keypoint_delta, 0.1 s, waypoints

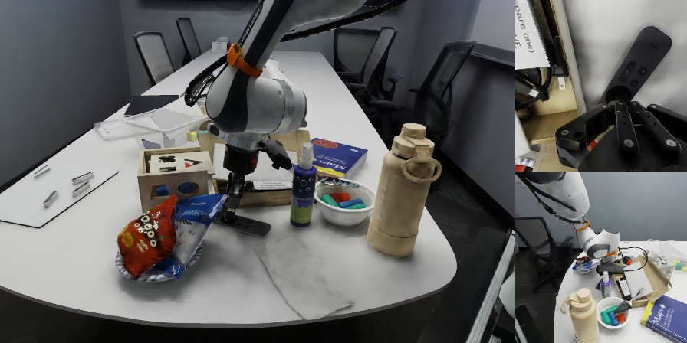R -52 430 658, -17 98 -11, 6 -10 -99, 2. Camera 452, 1 44 90, 100 -3 0

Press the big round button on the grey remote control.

R508448505499504541504496460
